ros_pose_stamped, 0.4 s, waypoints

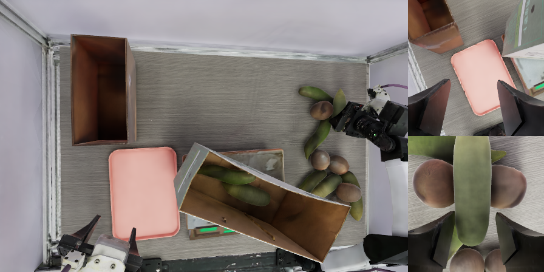R 493 -406 81, 44 -10 -89, -22 -98 0, 55. L 283 290 381, 71 -29 -64, -38 -93 0, 65. Camera 455 204 852, -1 -17 -99, 0 -99 17
right_pose: {position: {x: 0.4933, y: -0.4057, z: 0.0811}, orientation: {x: 0.967, y: -0.107, z: 0.230, w: 0.024}}
right_gripper: {position: 0.0553}
left_pose: {position: {x: 0.2835, y: 0.2900, z: 0.3806}, orientation: {x: 0.888, y: -0.173, z: 0.419, w: 0.083}}
left_gripper: {position: 0.0649}

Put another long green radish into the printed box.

right_pose: {position: {x: 0.4921, y: -0.4045, z: 0.0784}, orientation: {x: 0.968, y: -0.107, z: 0.225, w: 0.024}}
right_gripper: {position: 0.0140}
left_pose: {position: {x: 0.2836, y: 0.2900, z: 0.3805}, orientation: {x: 0.888, y: -0.173, z: 0.418, w: 0.084}}
left_gripper: {position: 0.0650}
